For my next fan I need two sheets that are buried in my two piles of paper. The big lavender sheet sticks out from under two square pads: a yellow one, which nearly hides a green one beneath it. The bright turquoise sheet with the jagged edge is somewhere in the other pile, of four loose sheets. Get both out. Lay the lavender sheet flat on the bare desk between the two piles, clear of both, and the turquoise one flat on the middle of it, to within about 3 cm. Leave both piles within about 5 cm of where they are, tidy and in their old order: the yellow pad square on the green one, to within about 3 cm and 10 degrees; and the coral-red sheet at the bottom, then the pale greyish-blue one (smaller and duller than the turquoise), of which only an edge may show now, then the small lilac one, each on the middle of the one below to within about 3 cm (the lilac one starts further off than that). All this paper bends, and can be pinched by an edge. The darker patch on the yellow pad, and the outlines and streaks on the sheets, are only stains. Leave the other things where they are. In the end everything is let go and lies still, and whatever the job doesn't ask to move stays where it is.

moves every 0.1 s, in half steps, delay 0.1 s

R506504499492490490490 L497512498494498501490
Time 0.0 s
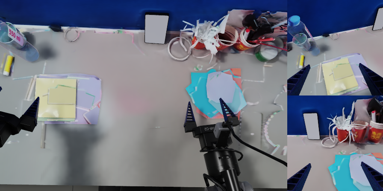C584 R558682264487529595599505512104e575632136 L424653266521559578597500474104e405625149

R510508500484480481490 L493526493490496500490
R511504505483476479485 L491530492489496502485
R511504505485476480490 L491532492489496502489
R510504502485476480485 L493530493489496502485
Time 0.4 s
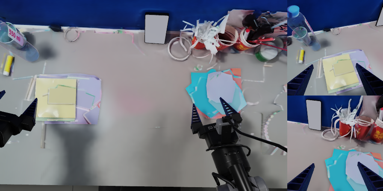C584 R560685263479541589597494525087e588629141 L422658265518564574597499477088e405625150

R509504501483476479489 L491530492489494502489
R508504503483476479485 L493530493489496502485
R509506504483474479490 L493532493487496501489
R510506502483474479485 L491530492487496501484
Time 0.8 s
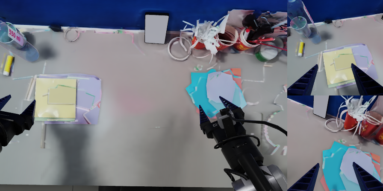C584 R563687263472556578589484543068e605622152 L421664263515571569598498481069e405626152

R510506502483476479489 L491530492489496502489
R510506502483476479485 L491530492489494502485
R510506502483476479490 L493530493489494502489
R513508502482476477485 L493530493490496500485
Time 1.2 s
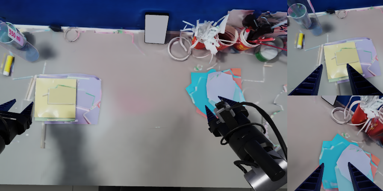C584 R566688263470571564576478561049e617612166 L419670261511576564599498485050e404627155

R513510502482476477490 L491532492488496499489
R515508503484476477495 L490532490487496501494
R516508501484476477500 L491530492489496502500
R515508503483476479500 L491530492489496502500
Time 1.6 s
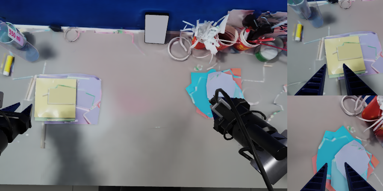C584 R568691263472583548560476576037e622605181 L417677259509581558599497488037e404628157

R517508504482476477500 L491530492489496502500
R517508504482478477500 L491530492489494502500
R517506504483478479500 L491530492487494501500
R515508503483476479500 L493530493487496501500
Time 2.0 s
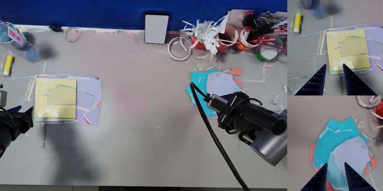C584 R572693262480593532541479588037e621603192 L415683257506586551600498492037e404629160

R515508503483478479500 L490530493489496502500
R513508502483478479500 L491530492489496502500
R515508503483478479500 L491530492489496502500
R513508502484480481500 L491528492489496502500
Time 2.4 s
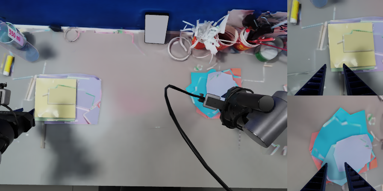C584 R575695262491598517522486596037e617605202 L413689256503590544600498496037e404630163

R510506502485482483500 L493524493491496503500
R510504502487486486500 L493518495492496502500
R505502503495494494500 L497510498
R506502502496494495500 L497508498
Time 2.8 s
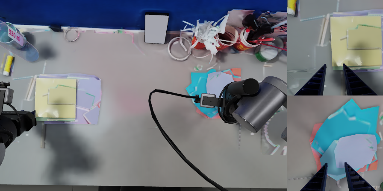C584 R577696262500600507510493599037e612606209 L412694254501592538600499498037e404631166

R506504499493492493500 L497510498497498501500
R504502501494494491500 L498510496
R504502501495494494500 L498510496494500501500
R506502502495492494500 L498510496
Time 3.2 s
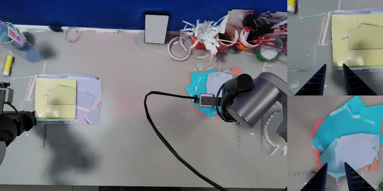C584 R578696262505600503504497600037e610607212 L411695254501593536600500499037e404631166

R506502499495492494500 L497508498497498501500
R503502499496494495500 L498506499
hold
hold
